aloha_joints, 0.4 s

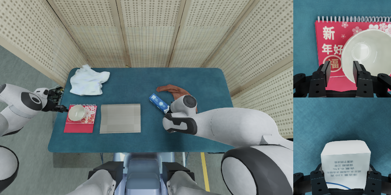R joints -21 20 22 -148 -9 172 96, 459 -201 29, 10 11 -99, -74 67 0, 48. L joints 24 15 12 -128 -16 137 2, 432 540 118, 1 -16 -99, 1 -99 16, 34. Camera 234 -24 877, 37 0 -93, 1 -100 1
[0.416, 0.259, 0.213, -2.240, -0.271, 2.384, 0.041, 0.40, -0.360, 0.350, 0.384, -2.583, -0.158, 3.001, 1.672, 0.57]

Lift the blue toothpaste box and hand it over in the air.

[0.413, 0.237, 0.219, -2.233, -0.252, 2.354, 0.026, 0.40, -0.360, 0.349, 0.384, -2.585, -0.157, 3.004, 1.672, 0.10]
